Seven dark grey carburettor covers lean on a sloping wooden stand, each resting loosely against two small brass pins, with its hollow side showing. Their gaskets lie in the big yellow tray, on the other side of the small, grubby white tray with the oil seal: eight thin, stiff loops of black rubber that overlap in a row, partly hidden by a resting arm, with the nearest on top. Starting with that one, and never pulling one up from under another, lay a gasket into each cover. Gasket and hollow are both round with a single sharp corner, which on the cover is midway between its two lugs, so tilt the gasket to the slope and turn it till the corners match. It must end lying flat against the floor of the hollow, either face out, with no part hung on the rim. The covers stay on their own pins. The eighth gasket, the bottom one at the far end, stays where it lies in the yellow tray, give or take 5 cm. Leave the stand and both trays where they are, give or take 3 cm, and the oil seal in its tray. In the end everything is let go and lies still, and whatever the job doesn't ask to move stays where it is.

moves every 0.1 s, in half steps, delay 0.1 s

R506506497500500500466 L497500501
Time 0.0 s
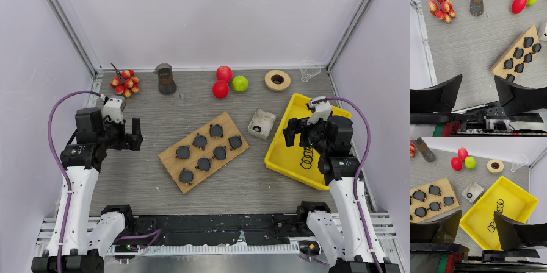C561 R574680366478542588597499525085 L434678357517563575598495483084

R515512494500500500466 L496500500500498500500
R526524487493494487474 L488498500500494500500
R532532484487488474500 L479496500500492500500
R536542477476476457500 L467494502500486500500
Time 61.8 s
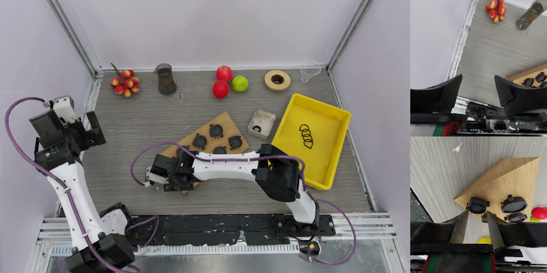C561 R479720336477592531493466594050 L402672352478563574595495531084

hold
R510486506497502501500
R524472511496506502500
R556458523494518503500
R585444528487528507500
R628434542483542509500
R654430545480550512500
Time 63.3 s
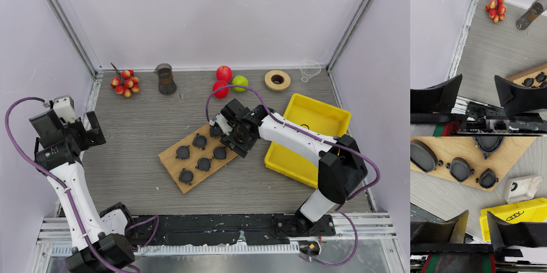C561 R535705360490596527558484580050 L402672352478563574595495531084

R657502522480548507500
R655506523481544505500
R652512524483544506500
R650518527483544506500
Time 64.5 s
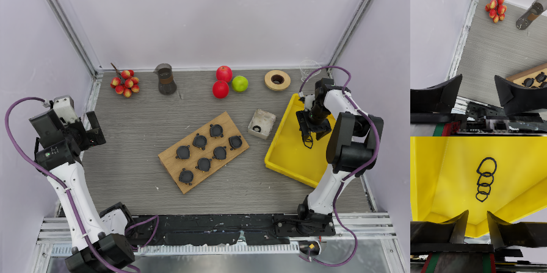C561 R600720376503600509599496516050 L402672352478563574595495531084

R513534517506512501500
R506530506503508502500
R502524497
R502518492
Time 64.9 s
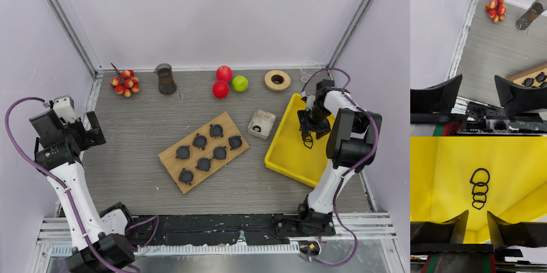C561 R602724380503599512599495511050 L402672352478563574595495531084

R500514491
R501512489
R500512488
R500512488
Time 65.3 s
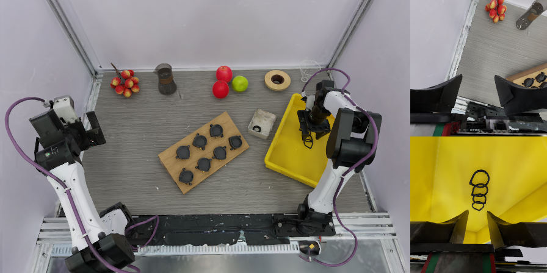C561 R602725380503599513599495510050 L402672352478563574595495531084

R500512488
R499508493
R499504497
hold
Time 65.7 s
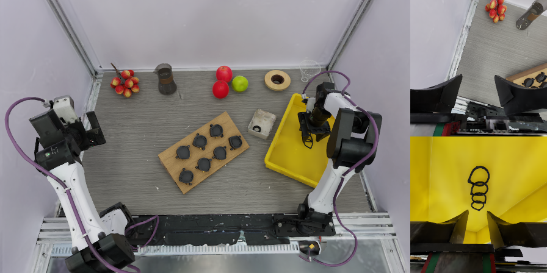C561 R602726379503599511599496509050 L402672352478563574595495531084

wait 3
R498508499
R498516499500500504500
R498520499
R500522500499500506500
R499518502
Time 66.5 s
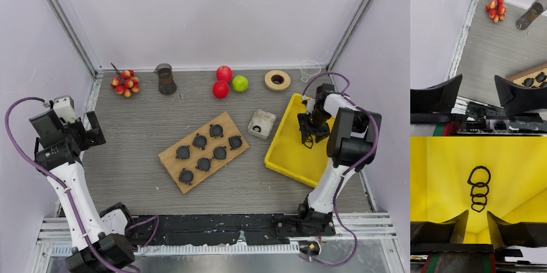C561 R602729378502599511600497509050 L402672352478563574595495531084

R498516503
R498516503
R498512503
R501506503
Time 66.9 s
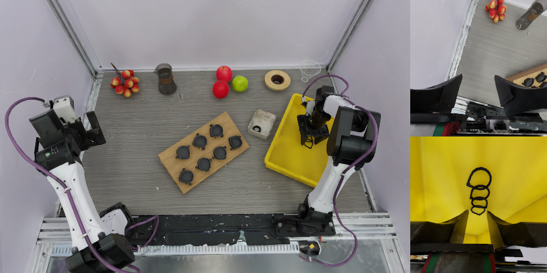C561 R602731378501599510600499508050 L402672352478563574595495531084

R501502503
hold
hold
hold
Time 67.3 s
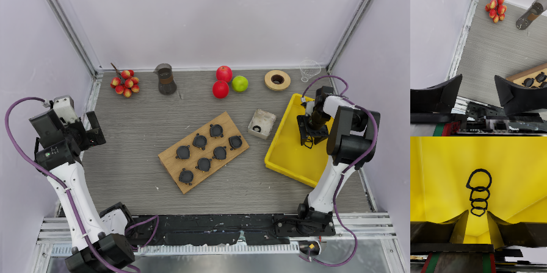C561 R602732378500599511600499508050 L402672352478563574595495531084

hold
R500500500500498500480
R500500500500500500480
R500500500500500500485
R500500500500500500495
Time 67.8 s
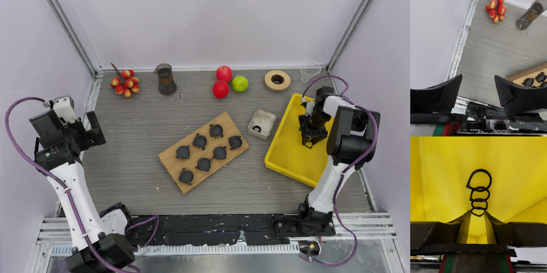C561 R602732379500599511600499508036 L402672352478563574595495531084

R500500500500500500495
R500500500500500500495
R500500500500500500505
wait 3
R496480500500498500500
R493460501502496501500
R474426497502490504500
R458390497506484506500
R418362495514478508500
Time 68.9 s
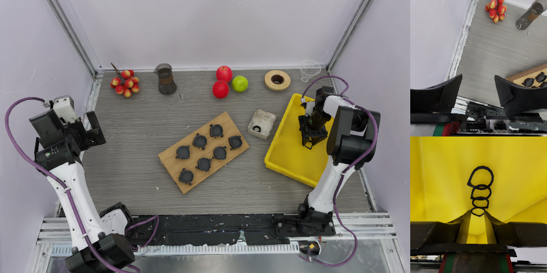C561 R601730377499600509600500509036 L402672352478563574595495531084

R381350490518474508500
R344372479517470510500
R327400469515472511500
R323432464514478512500
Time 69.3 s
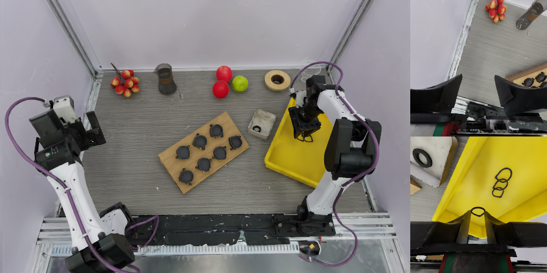C561 R585713377494598517597502524036 L402672352478563574595495531084

R322452461512482511500
R324470458512484511500
R324480462515486511500
R324490470519488511500
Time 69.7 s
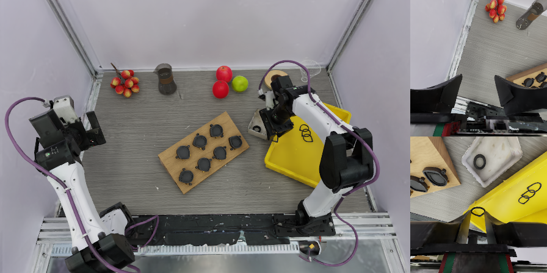C561 R557707371486597519591505541036 L402672352478563574595495531084

R326496478524490511500
R341502488525492512500
R354510493524494511500
R378522500521498507500
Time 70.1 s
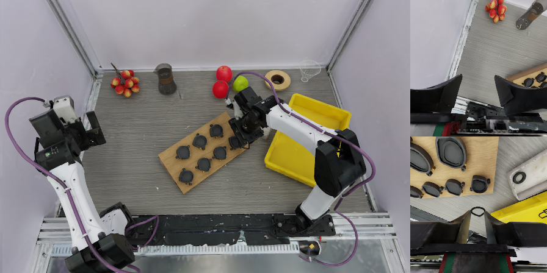C561 R530708364478595523585506553036 L402672352478563574595495531084

R394528504518500505500
R419524509518502505500
R435518514517504507500
R455510518515504506500
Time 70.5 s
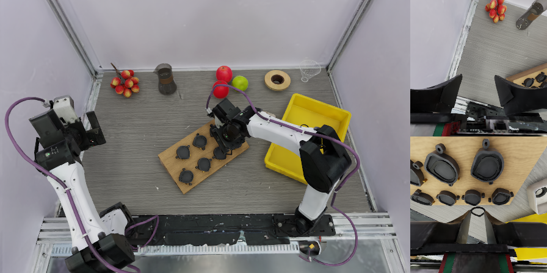C561 R516714362476594526582505557036 L402672352478563574595495531084

R468508516513506505500
R481506512510506503500
R488502509508506502500
R489498507506504501500
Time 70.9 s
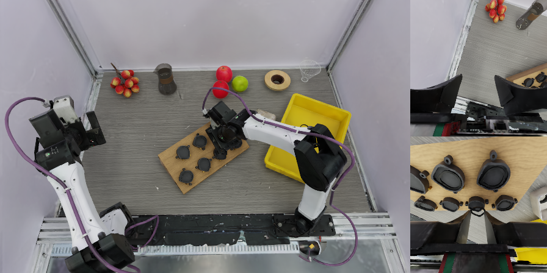C561 R512716363474592529582505557036 L402672352478563574595495531084

R490496506506504501500
R490496506506504501500
R491496504506502501500
R494496503
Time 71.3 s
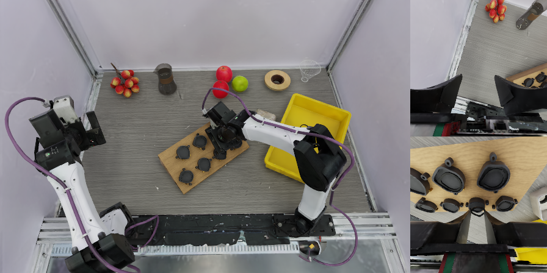C561 R511716363474592530583504556036 L402672352478563574595495531084

hold
hold
hold
hold
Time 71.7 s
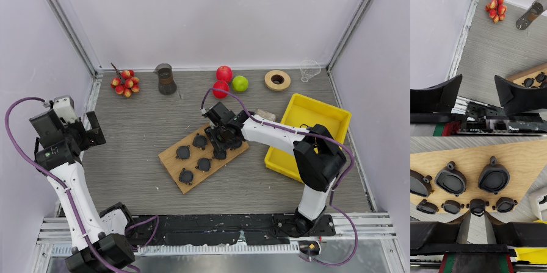C561 R511716364474591532583504556036 L402672352478563574595495531084

hold
R499506497
R498512495
R497516494
R495518493499502502500
R495512497
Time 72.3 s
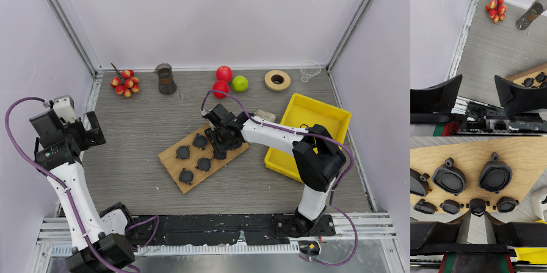C561 R511717363475591532583503556036 L402672352478563574595495531084

R496514500
R497514501
R497514501
R499512502
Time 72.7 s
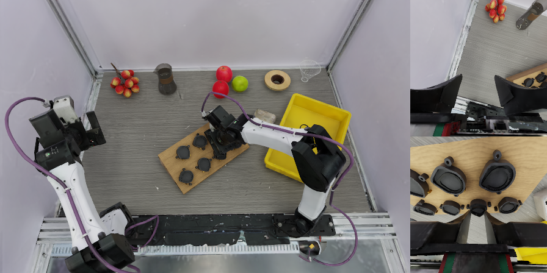C561 R510719362474591532583504555036 L402672352478563574595495531084

R499508502
R497504501
R500504500
R500504500
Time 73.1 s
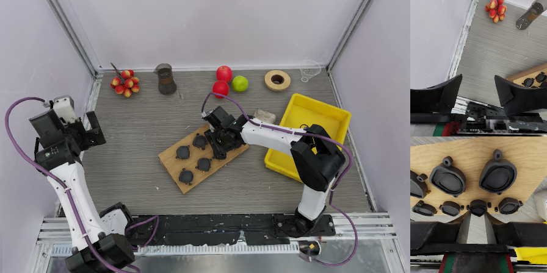C561 R510720363474591532583504555036 L402672352478563574595495531084

R500504500
hold
hold
hold
hold
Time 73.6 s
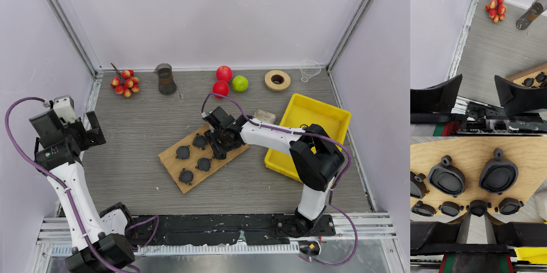C561 R510720363474591532583504555036 L402672352478563574595495531084

hold
R500500500500500500515
R500500500500500500515
R500498500500500500512
hold
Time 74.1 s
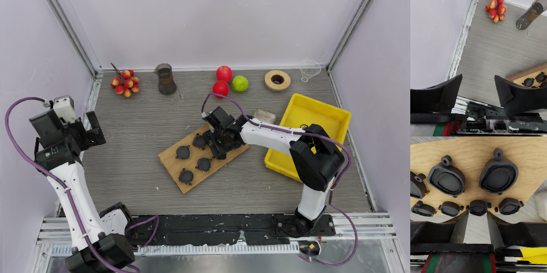C561 R510720363474591532583504555050 L402672352478563574595495531084

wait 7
R511484504
R523470508
R557454516499502497500
R587438521498502495500
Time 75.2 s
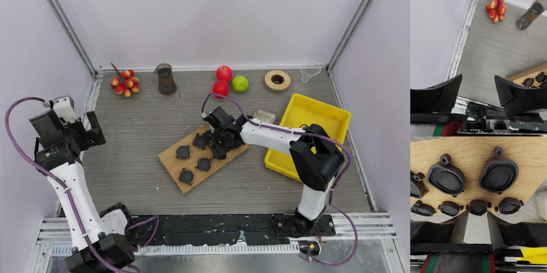C561 R511720362475592531584504555050 L402672352478563574595495531084

R627426535500502496500
R651422537500500496500
R665436533498496495500
R673456524496492491500
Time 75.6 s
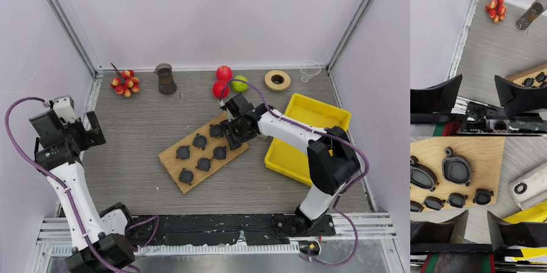C561 R529712370480592534588501548050 L402672352478563574595495531084

R673476515493490489500
R670486511490488490500
R669494513492486491500
R666496516493486492500
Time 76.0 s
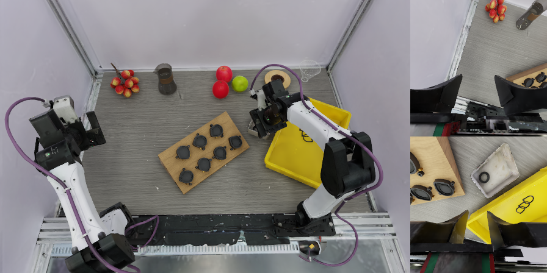C561 R557708377486594533590498544050 L402672352478563574595495531084

R660504522495486493500
R654514528497484494500
R636532531496484495500
R621546529498484496500
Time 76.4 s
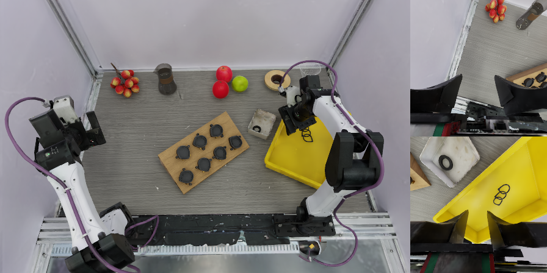C561 R584710380492595530591494542050 L402672352478563574595495531084

R590554528499484497500
R567556531505486498500
R540548532507488499500
R523544524509490500500
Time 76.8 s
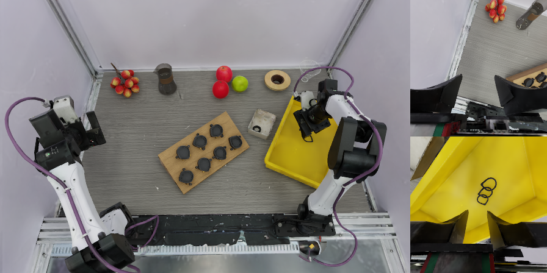C561 R600720383495597526590494544050 L402672352478563574595495531084

R510538515505492503500
R503532506504492505500
R502520504502494504500
R501512503502494504500
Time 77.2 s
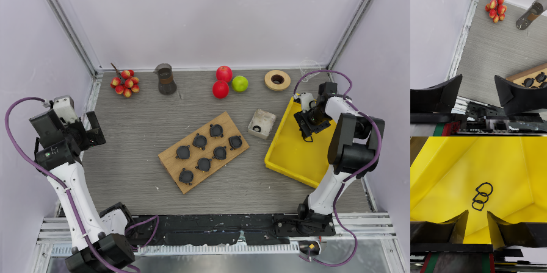C561 R601725385495596527589492545050 L402672352478563574595495531084

R500508500502496505500
R498506499502496505500
R499508497500496504500
R498508496500496504500
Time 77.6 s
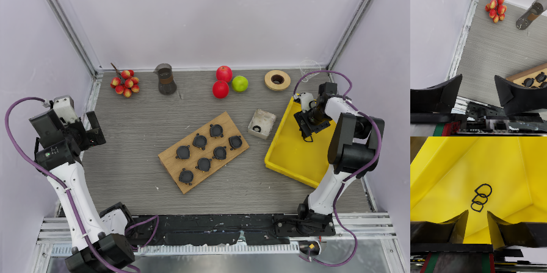C561 R602725386495596529588491546050 L402672352478563574595495531084

R498508495500496504500
R498506495
hold
hold
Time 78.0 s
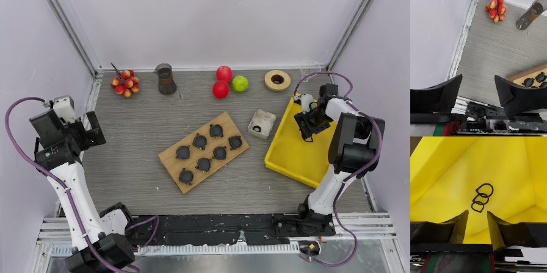C561 R602726385493596528588493547050 L402672352478563574595495531084

hold
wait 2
R500508500499500502500
R500514500498500503500
R500520500497498505500
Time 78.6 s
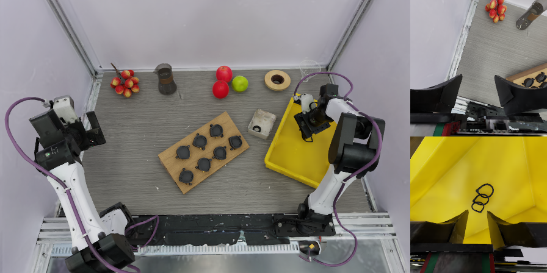C561 R601726385492596529588493548050 L402672352478563574595495531084

R502522501495498504500
R502518501
R501516503
R502512505
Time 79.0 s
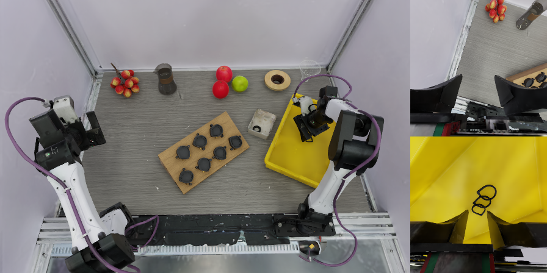C561 R601730384490596526588496548050 L402672352478563574595495531084

R502508504
R502508501
R501504498
hold
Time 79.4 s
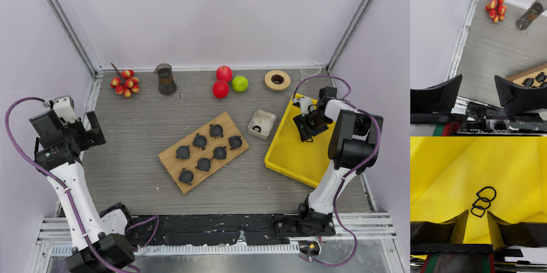C561 R602731385490596527587496549050 L402672352478563574595495531084

hold
hold
R501502498499500502480
R500502500499500502480
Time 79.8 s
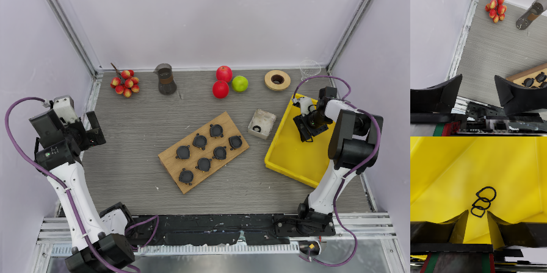C561 R602731385490596527587496549048 L402672352478563574595495531084

R500500500500500500485
R500500500500500500494
R500500500500500500494
R500500500500500500494
R500500500500500500504
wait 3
R496482500
R491464500
R474430497502500504500
R457398494504500505500
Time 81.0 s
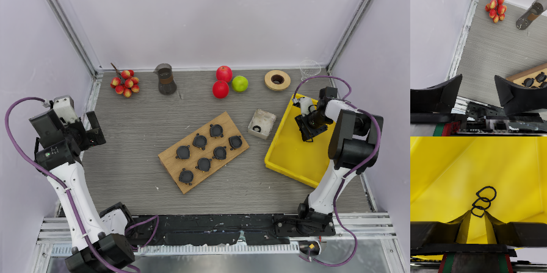C561 R602731384489596526587497549037 L402672352478563574595495531084

R423370491509500508500
R385352488513502510500
R353368476512502511500
R340390467508506514500
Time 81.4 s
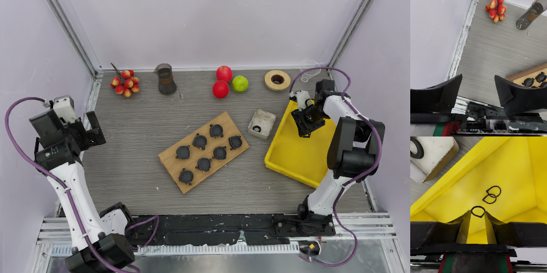C561 R591717383487595528586497551037 L402672352478563574595495531084

R336416460506510515500
R337432459504514514500
R340444458505516512500
R342450459506518510500
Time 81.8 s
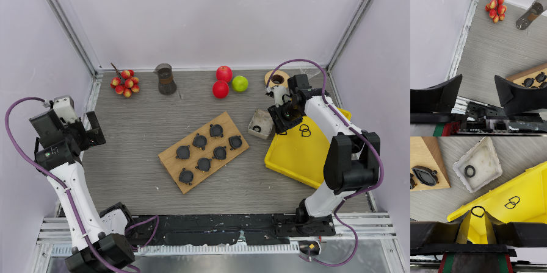C561 R565707379479593530584501554037 L402672352478563574595495531084

R345456461508518509500
R346458468513520510500
R344458476516520512500
R339458487520520514500
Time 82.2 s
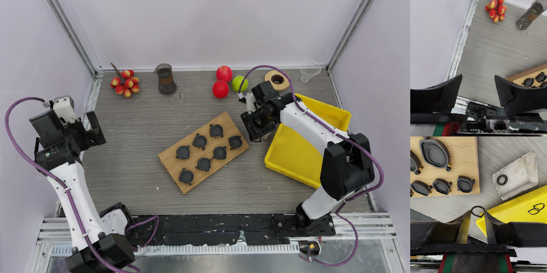C561 R540705370476593528584505555037 L402672352478563574595495531084

R335462496521522516500
R332476497519522515500
R331486494516522516500
R331486494518520517500
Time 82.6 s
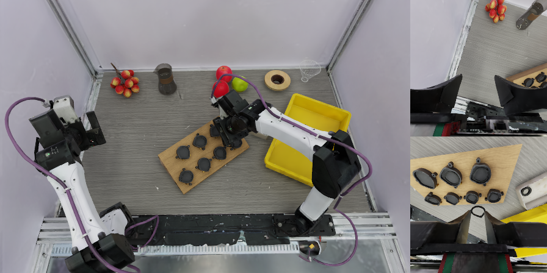C561 R514704364472590532584507554037 L402672352478563574595495531084

R341486497518520517500
R350484500518518517500
R374486504516518516500
R389488506516516516500
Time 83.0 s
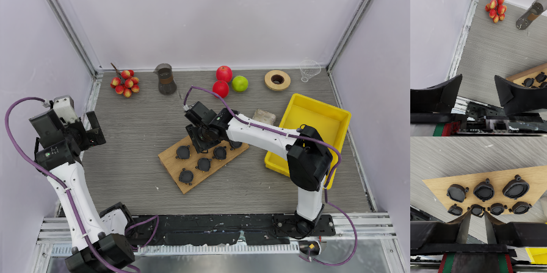C561 R491707360469588535584509553037 L402672352478563574595495531084

R415488507515516513500
R431486509514514512500
R449484513513512510500
R460482514513510510500
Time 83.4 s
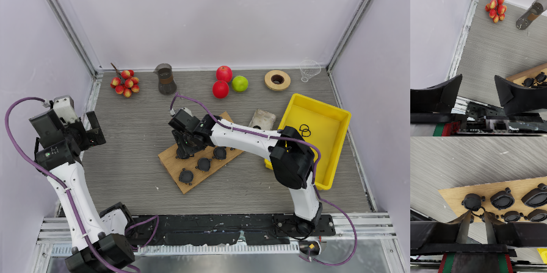C561 R480710358468587537586510551037 L402672352478563574595495531084

R471478516513510510500
R476474514513508510500
R479472513511508509500
R480474512512506507500
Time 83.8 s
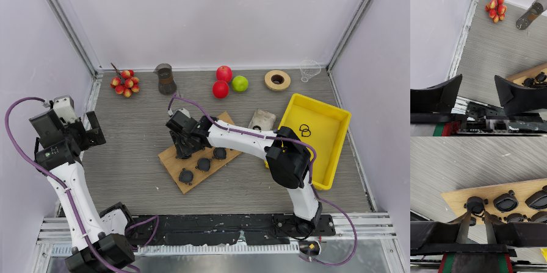C561 R478711358468587538586510550037 L402672352478563574595495531084

R481474512510506506500
R481474512510506506500
R482476511509506508500
R489484507507504504500
